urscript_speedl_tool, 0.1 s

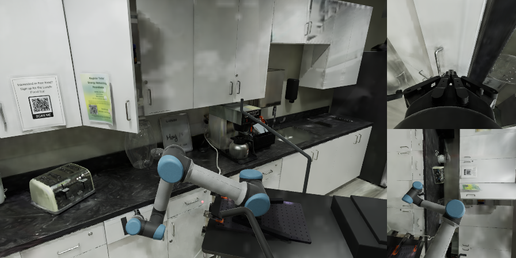R -325 977 1199, -10 50 86, -30 -84 46, 1. Camera 901, 0 32 95, 100 0 0

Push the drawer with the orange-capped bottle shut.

speedl(in_tool([0.009, 0.008, 0.013, -0.02, 0.01, 0.03]), a=5)
rq_move(255)
